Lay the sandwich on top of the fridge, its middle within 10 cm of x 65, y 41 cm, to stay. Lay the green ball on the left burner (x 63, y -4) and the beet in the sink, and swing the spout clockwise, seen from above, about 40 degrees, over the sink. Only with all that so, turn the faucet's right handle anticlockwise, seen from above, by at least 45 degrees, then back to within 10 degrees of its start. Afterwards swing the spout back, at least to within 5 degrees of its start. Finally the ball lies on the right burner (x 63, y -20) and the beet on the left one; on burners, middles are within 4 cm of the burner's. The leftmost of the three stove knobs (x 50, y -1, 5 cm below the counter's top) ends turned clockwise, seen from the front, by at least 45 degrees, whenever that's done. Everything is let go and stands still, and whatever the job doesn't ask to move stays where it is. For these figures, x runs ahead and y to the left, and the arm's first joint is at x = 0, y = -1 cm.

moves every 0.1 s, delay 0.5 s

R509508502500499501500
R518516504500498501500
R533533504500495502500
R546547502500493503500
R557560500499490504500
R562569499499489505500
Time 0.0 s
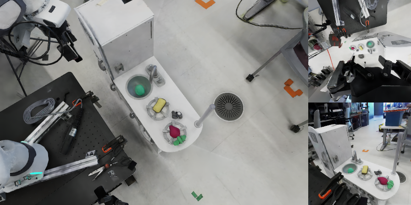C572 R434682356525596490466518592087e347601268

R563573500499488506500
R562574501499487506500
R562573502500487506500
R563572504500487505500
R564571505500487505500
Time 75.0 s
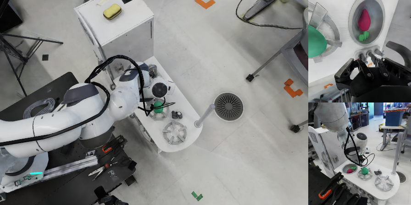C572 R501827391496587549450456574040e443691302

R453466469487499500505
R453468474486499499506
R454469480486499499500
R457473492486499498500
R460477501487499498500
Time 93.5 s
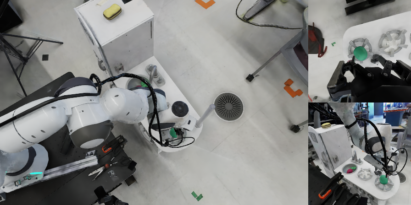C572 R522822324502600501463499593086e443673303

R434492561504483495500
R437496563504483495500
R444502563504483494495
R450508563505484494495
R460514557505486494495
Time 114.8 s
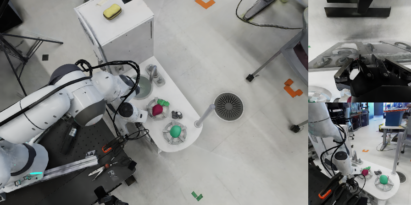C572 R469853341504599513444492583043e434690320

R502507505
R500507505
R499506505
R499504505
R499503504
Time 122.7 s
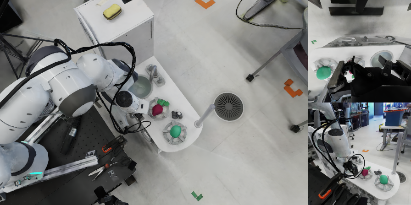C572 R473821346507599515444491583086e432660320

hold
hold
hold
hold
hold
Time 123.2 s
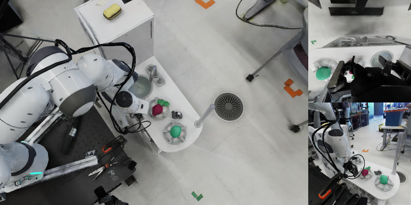C572 R473822345506599515444491583086e432661320

hold
hold
hold
hold
hold
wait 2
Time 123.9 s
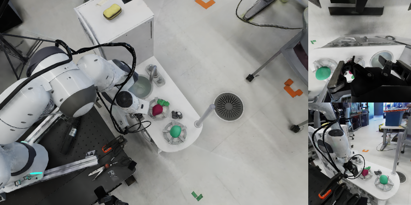C572 R472822346506599516444491582086e432661320

done
